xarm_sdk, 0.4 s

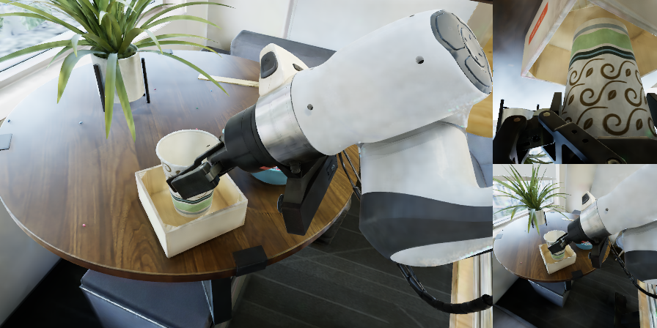R 632 255 103, 70 4 -72, -4 100 1, 82. Camera 422 517 419, 32 -67 -67, -85 -51 11
arm.set_servo_cartesian([631.8, 255.3, 102.9, 178.9, 44.1, -178.4])
arm.set_gripper_position(794)

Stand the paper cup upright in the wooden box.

arm.set_servo_cartesian([634.4, 253.8, 80.2, 180.0, 45.4, -177.8])
arm.set_gripper_position(792)
